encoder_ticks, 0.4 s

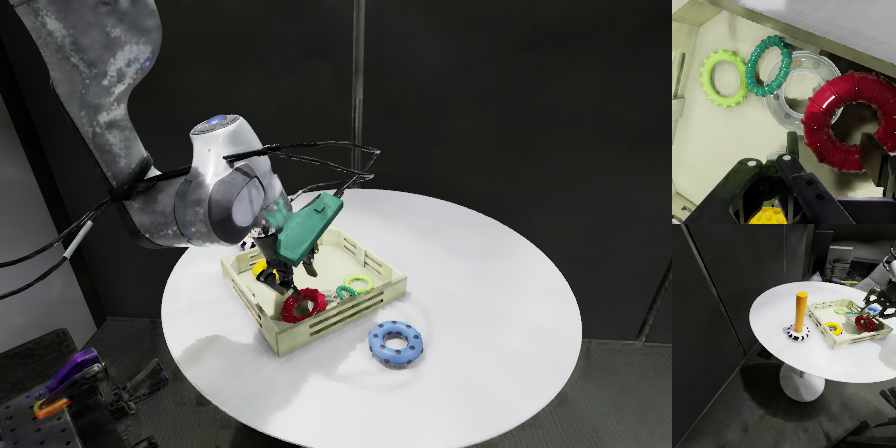R joints -3 20 -4 -142 -36 184 -71, 548 -21 82, 36 -4 -93, -92 -19 -35, 50. Camera 187 -489 531, 60 64 -48, 72 -69 0
2009,2271,1999,433,1642,4139,1245,50

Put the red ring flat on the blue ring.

2017,2342,1989,484,1642,4159,1244,50
